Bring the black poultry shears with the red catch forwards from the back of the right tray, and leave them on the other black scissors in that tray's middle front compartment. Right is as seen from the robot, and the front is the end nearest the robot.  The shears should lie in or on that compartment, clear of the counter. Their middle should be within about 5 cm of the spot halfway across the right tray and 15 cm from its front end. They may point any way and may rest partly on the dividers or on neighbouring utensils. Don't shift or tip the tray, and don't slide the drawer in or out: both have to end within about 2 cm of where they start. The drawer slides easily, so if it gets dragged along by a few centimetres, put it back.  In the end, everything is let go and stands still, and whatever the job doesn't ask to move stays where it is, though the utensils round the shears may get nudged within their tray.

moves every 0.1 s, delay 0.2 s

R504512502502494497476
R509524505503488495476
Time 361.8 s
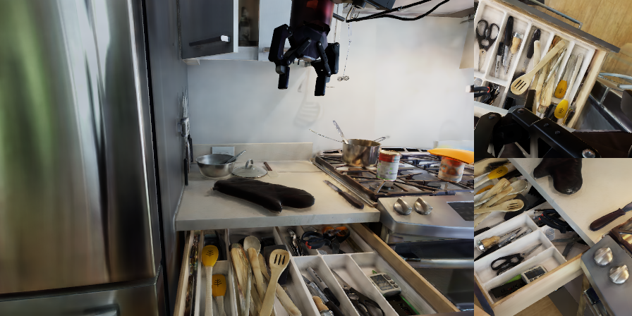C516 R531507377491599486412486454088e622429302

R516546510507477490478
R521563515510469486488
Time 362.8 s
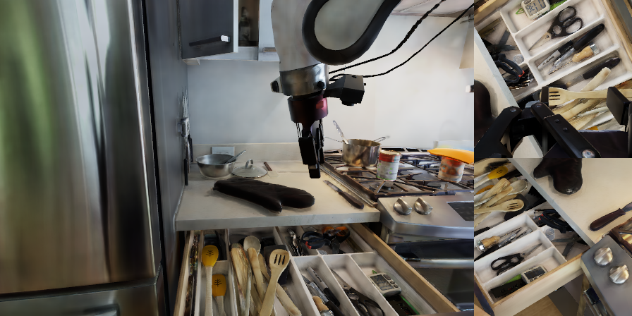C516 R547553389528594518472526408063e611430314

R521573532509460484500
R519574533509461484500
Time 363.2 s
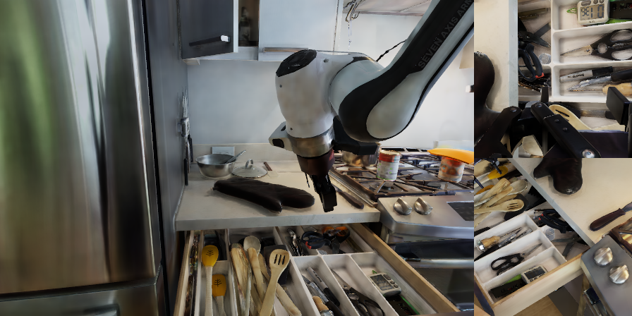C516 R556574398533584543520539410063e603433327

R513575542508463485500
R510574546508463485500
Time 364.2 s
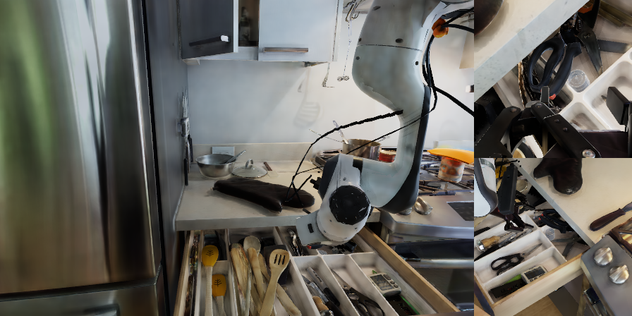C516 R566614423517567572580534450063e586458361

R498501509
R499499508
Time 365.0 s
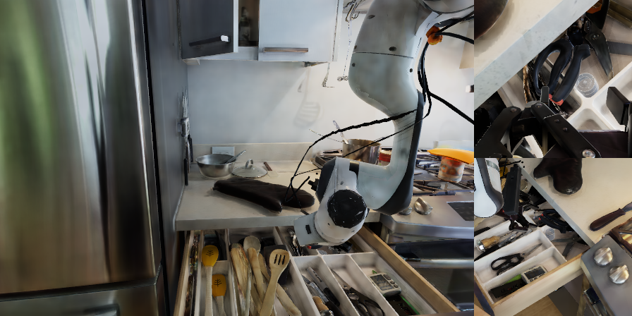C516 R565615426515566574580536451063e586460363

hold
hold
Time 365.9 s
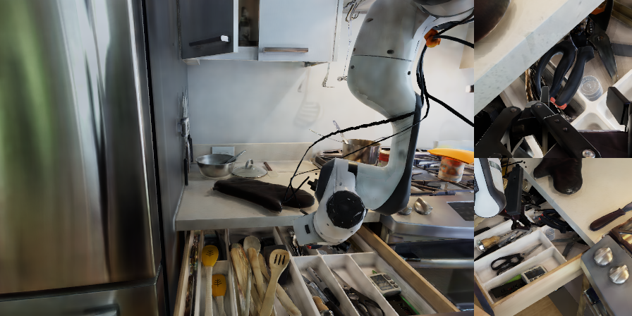C516 R565616429515565574580537452063e586462365

R504524520
R502522517
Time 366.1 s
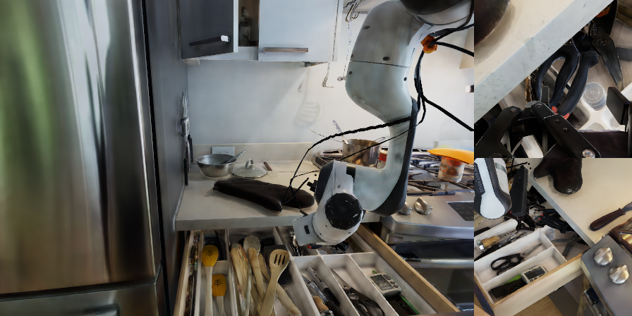C516 R567619433515565575580537452063e586465367

R501519515
R500515512
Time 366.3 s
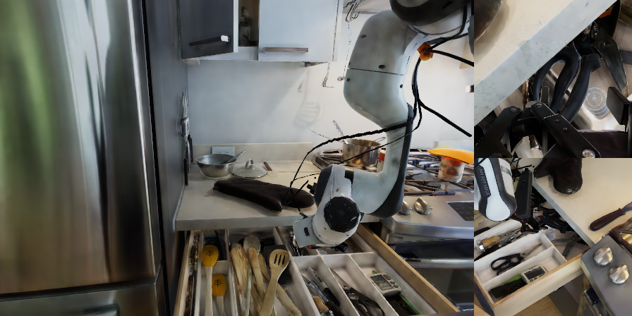C516 R568622436516564575580536452063e585468369

R500512509
R499508505
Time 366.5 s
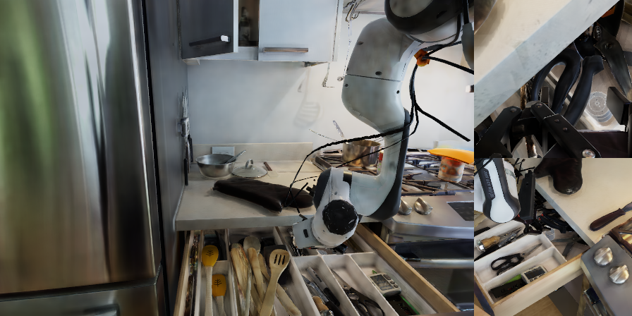C516 R568624438516564575580537452063e585470371

R499506501
R499504499
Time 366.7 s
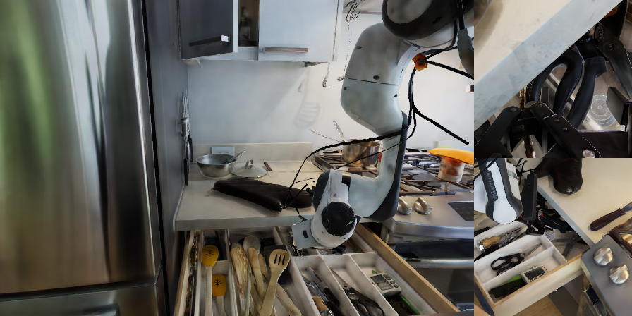C516 R568625439516564575580537452063e585471372

R499503498
R499502498
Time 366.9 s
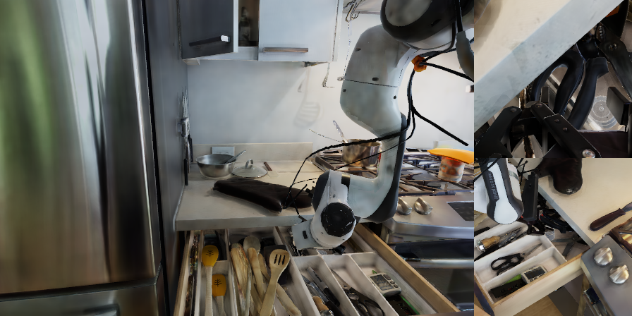C516 R568625440516564575580537452063e585472372

R499502498
R499502499
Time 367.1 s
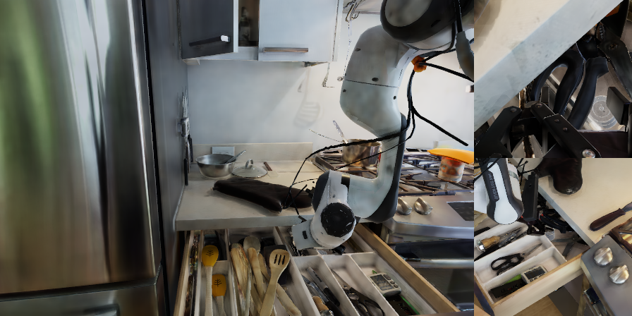C516 R568625439516564575580537452063e585472372

hold
hold
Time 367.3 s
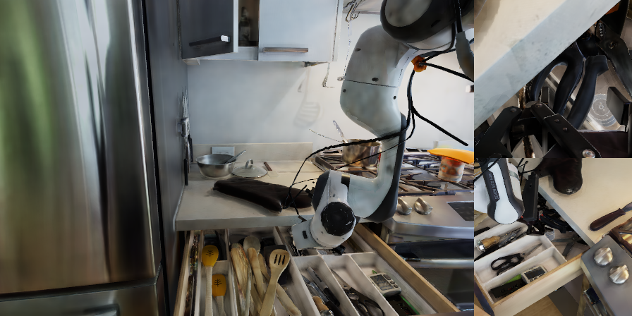C516 R568626439515565574579536451063e585472372

hold
hold
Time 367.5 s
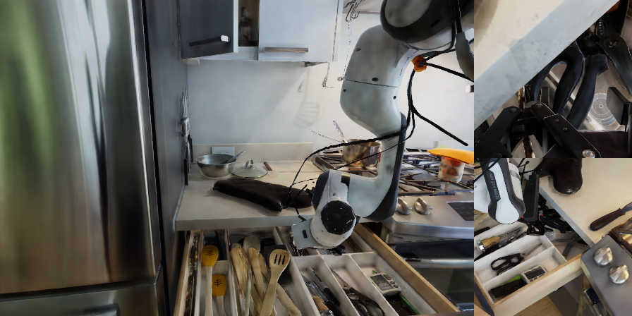C516 R568626439515566574579536451063e585472372

hold
R500499500501500500460
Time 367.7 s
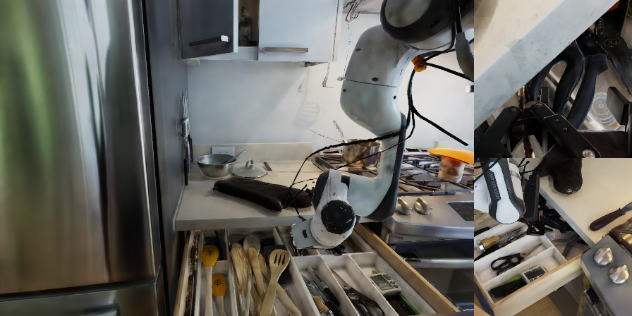C516 R568626439515566574579536451063e585472372

R500499500501500500460
R500499500501500500460
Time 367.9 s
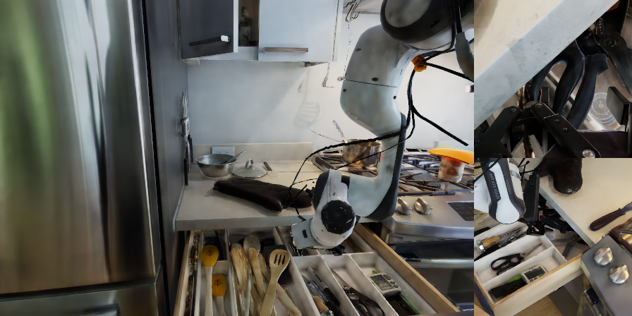C516 R568626439515566574579536451061e585472372

R500499500501500500460
R500500499501500500460
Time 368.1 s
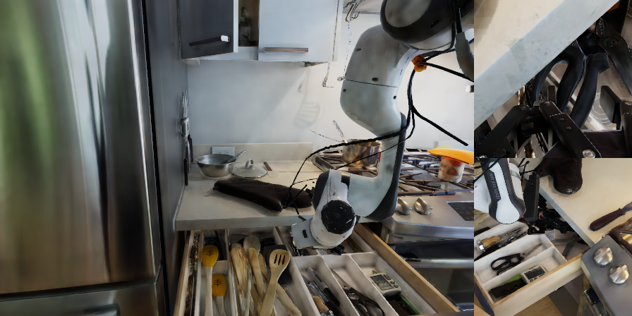C516 R568626439515566574579536451044e585472372

R500500499500500500460
R500500499500500500460
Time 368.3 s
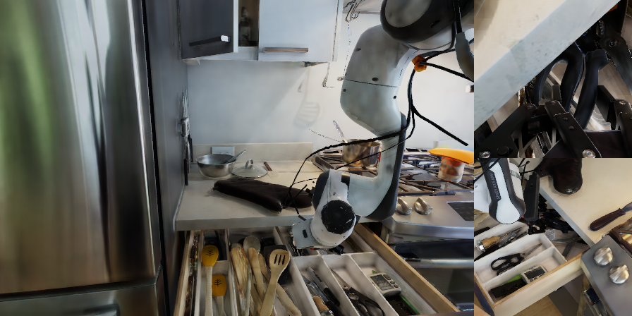C516 R568626439515566574579536451042e585472372

R500500499500500500460
hold
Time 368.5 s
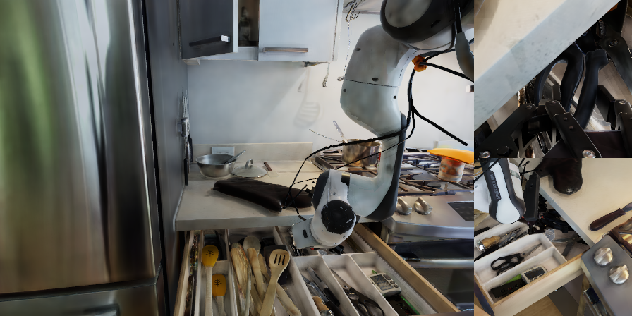C516 R568626439515566574579536451042e585472372

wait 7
R501492492500499500490
R502484484500498500490
R506471459498491498490
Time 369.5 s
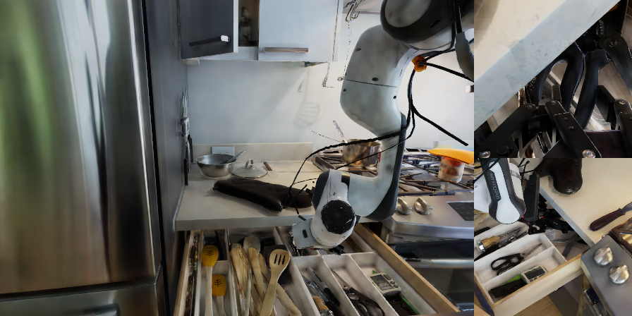C516 R568626439515566574579536451042e585472372

R509458438496486497490
R512455423495480496490
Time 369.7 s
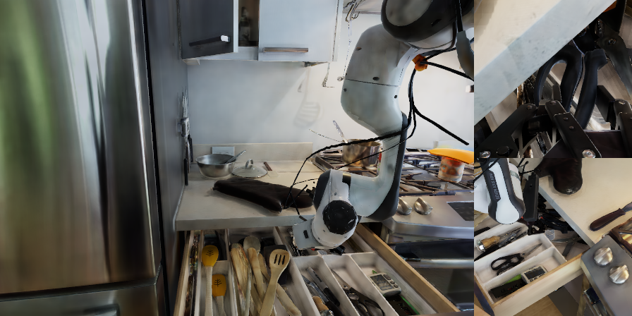C516 R568626436513567573581535453041e586470371

R515455417494477496490
R516462415493474495490
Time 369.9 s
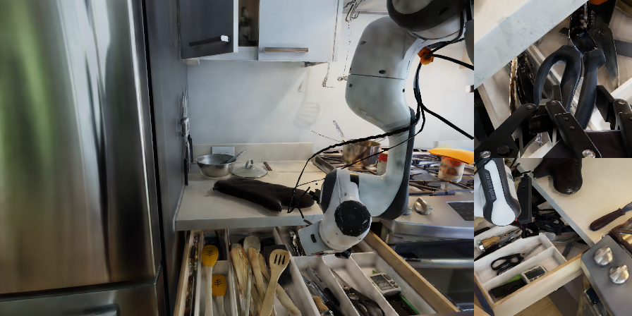C516 R569623425508569572586532460041e587465368

R517468416493474494490
R516474417494475494490
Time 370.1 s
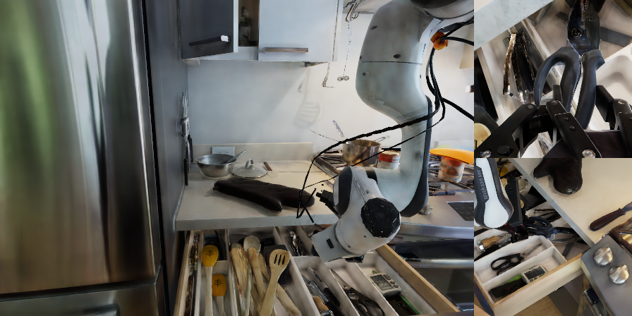C516 R571619412500572569592528471040e588458363

R514477419496475494490
R511479434498480495490
